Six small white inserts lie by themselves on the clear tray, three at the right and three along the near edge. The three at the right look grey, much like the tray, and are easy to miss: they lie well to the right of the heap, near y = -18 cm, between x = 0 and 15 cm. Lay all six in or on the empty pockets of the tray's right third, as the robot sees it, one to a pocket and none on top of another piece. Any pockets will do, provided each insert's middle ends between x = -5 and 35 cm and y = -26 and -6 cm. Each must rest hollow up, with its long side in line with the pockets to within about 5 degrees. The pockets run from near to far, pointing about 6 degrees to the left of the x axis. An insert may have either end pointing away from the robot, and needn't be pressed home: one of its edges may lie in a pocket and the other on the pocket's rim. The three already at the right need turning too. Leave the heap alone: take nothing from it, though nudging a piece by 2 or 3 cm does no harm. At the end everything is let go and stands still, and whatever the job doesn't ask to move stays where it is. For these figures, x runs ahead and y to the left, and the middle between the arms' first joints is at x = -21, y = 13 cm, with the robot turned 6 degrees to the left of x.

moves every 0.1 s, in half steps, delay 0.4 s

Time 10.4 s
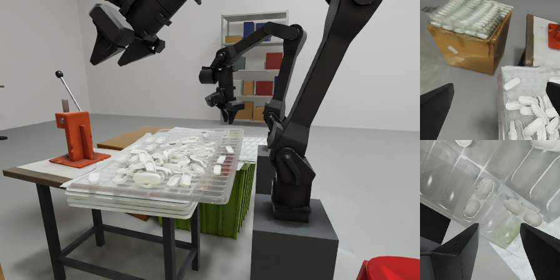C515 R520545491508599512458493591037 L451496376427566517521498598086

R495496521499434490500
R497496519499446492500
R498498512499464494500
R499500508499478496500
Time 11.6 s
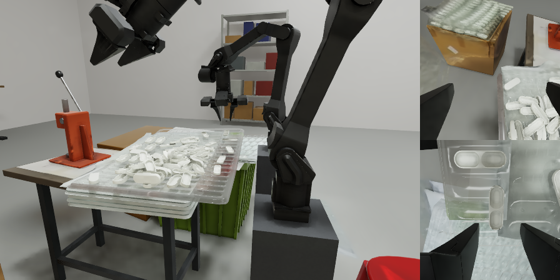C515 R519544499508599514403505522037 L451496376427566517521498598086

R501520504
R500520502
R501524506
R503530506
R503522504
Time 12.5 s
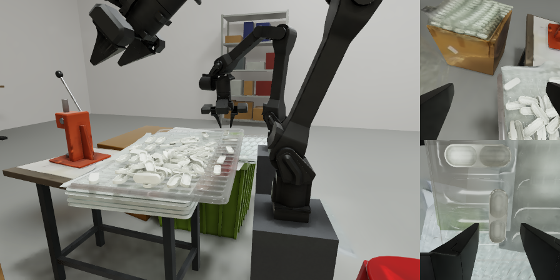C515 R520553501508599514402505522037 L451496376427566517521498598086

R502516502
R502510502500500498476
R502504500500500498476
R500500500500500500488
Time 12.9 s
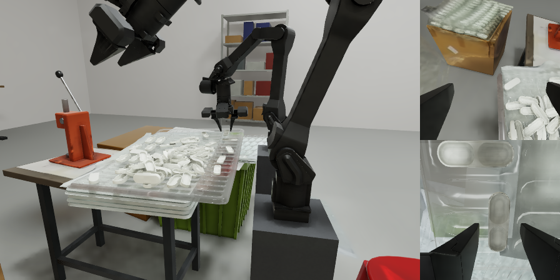C515 R520556501508599515402505521037 L451496376427566517521498598086

hold
hold
hold
R498492498
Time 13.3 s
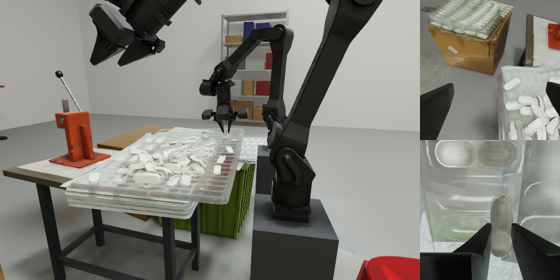C515 R520558501509599514403506521016 L451496376427566517521498598086

R500484498
R499468494
R495456493
R497470494
R498490500
hold
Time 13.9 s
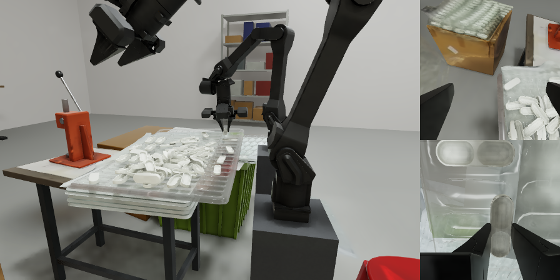C515 R520555501509599515402505521016 L451496376427566517521498598086

hold
hold
R502500500500506500500
R502500500500512502500
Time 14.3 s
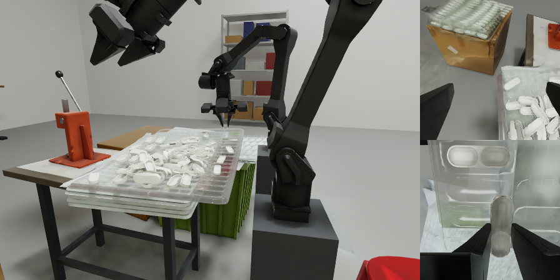C515 R520551500509599514402506521016 L451496376427566517521498598086

R504498499503530506500
R506496499503544508500
R508498499503562510500
R510500501504572512500
R512500500504578512500
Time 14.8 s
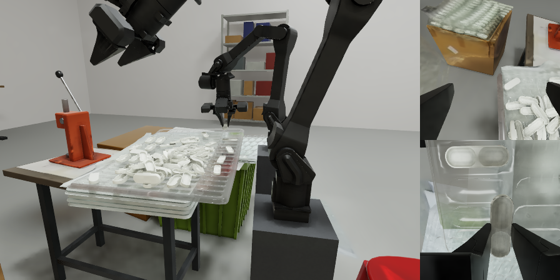C515 R520551501509599514404505527016 L451496376427566517521498598086

R512498500504578512500
R512498500504578514500
R512500500504580514500
R512500500504580514500
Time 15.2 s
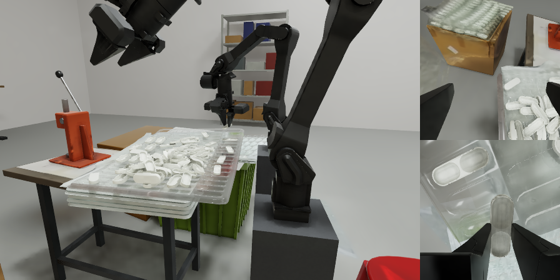C515 R521550500509599514424497565016 L451496376427566517521498598086

R512500500506578511500
R508504499503566510500
R508510501503554508500
R506520499503534506500
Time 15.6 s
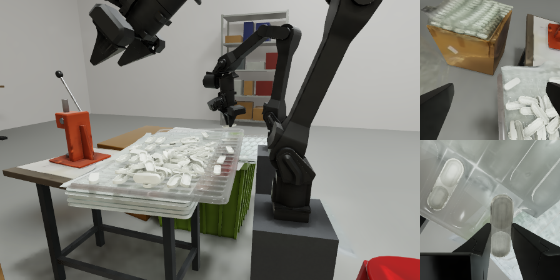C515 R522550500508599514470490595016 L451496376427566517521498598086

R504526499503524504500
R500526500500512502500
R500522500
R502516500
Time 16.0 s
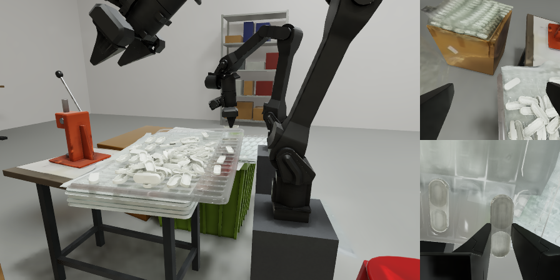C515 R523552501508599514512485598016 L451496376427566517521498598086

R502512500
R500506500
hold
hold
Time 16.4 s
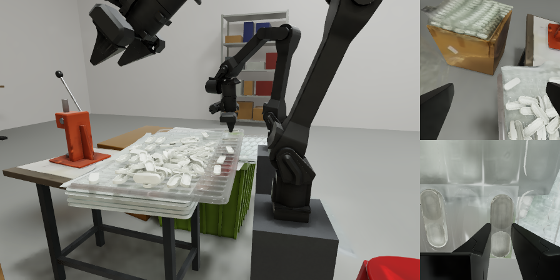C515 R523556501508599514520485597016 L451496376427566517521498598086

hold
R500500500500500500512
R500500500500500500512
R502480500500500500507
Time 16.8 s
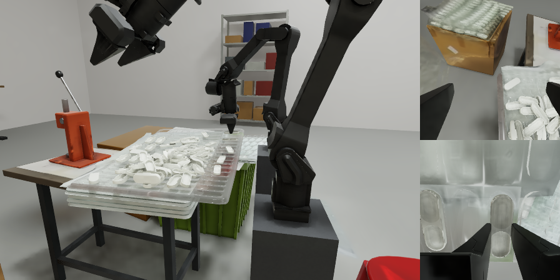C515 R523557501508599514520485597016 L451496376427566517521498598086

R502458500
R492450501502508502512
R484456498501516504512
R463464497503538508505
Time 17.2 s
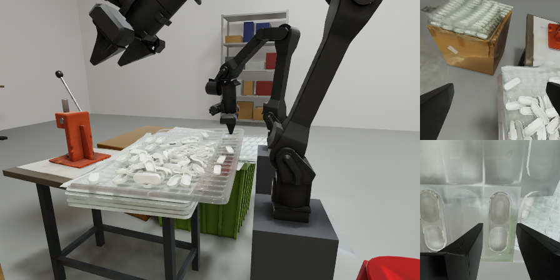C515 R523557501508599514520485597028 L451496376427566517521498598086

R451470497503554510500
R439480495503568510500
R433486496502574512500
R430496494502574512500
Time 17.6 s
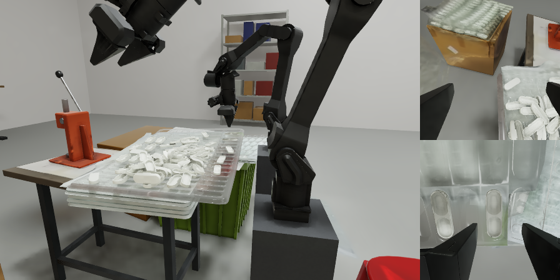C515 R521548501508599514528485595039 L451496376427566517521498598086

R431500496504576512500
R435504495503570510500
R439504495503564510500
R459502498503544508500
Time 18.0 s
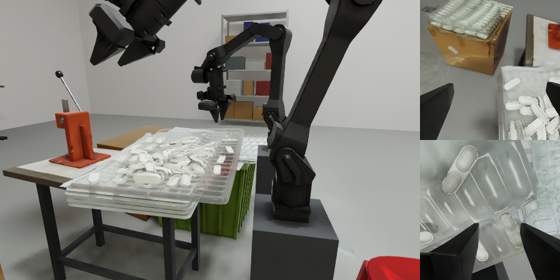C515 R508545501508599513569485571037 L451496376427566517521498598086

R474500500503528506500
R488500500500512502500
hold
hold
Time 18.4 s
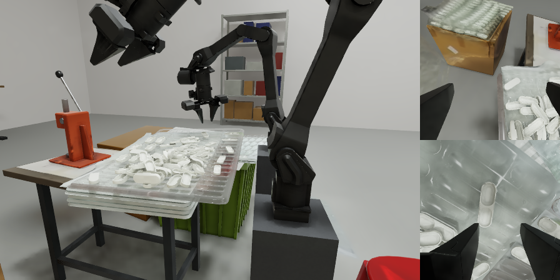C515 R496546501508599513594488532037 L451496376427566517521498598086

hold
hold
R500512502
R503524504
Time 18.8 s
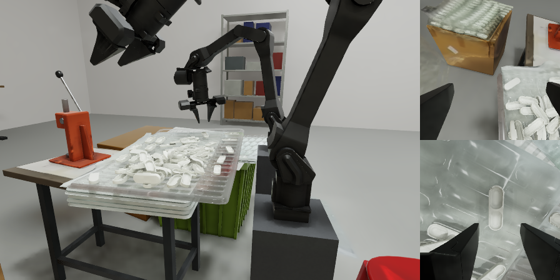C515 R493546501508599513597489524037 L451496376427566517521498598086

R503530504
R502518502
R502518502
R501524504
R501528504
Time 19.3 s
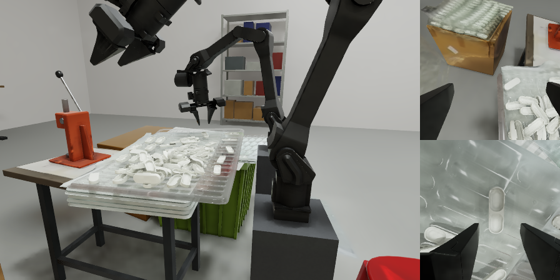C515 R494549501508599513597489524037 L451496376427566517521498598086

R500520502
R502518502
R502520502
R501518504
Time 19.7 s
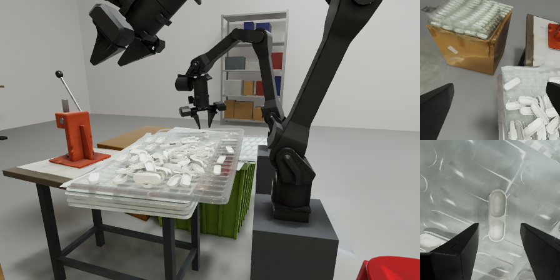C515 R494553502508599513597489524037 L451496376427566517521498598086

R501516504
R502516502
R502510500500500498476
R502504500500500500476
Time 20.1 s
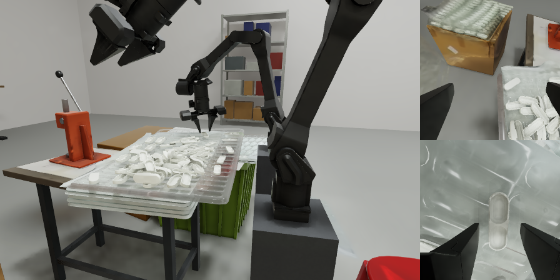C515 R494557502508599513597489524037 L451496376427566517521498598086

R498500500500500500488
hold
hold
hold
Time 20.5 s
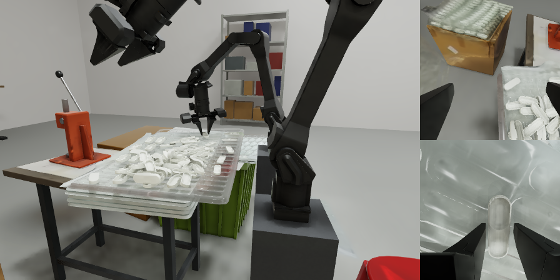C515 R494559503508599513597489524020 L451496376427566517521498598086

R500492500
R500484498
R497468494
R495456493
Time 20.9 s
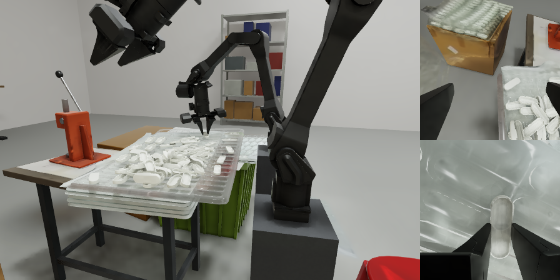C515 R494559503508599513596489524016 L451496376427566517521498598086

R497470496
R498488498
R500498500
hold
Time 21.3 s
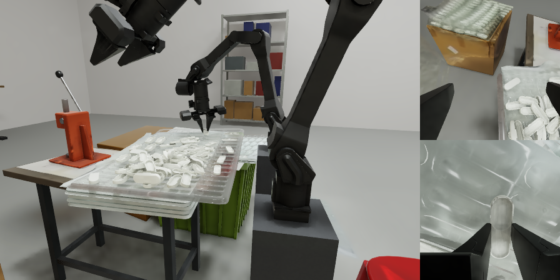C515 R494555502508599513596489524016 L451496376427566517521498598086

hold
R502500500498490500500
R504500497498482498500
R510500497497462494500
R515500494497446492500
R519500493497432492500
